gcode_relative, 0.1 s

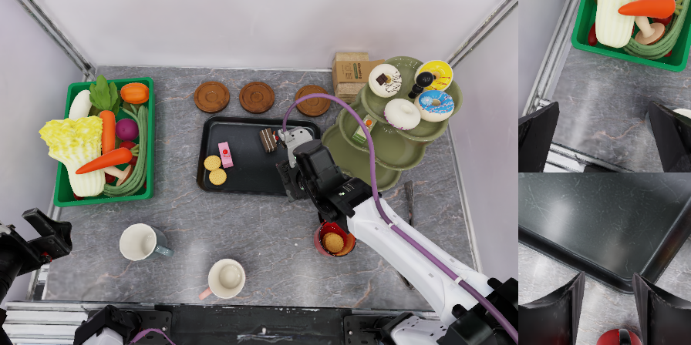R 354 -96 81, 53 24 -81, 46 -89 4, 51. L 195 420 222, 73 28 -62, 35 -94 0, 92. Camera 150 2 766, 31 0 -95, 2 -100 0

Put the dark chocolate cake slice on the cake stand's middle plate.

T1 G91 G1 X12.0 Y7.4 Z-4.3 A1.6 B-2.8 C-1.2 S50.1
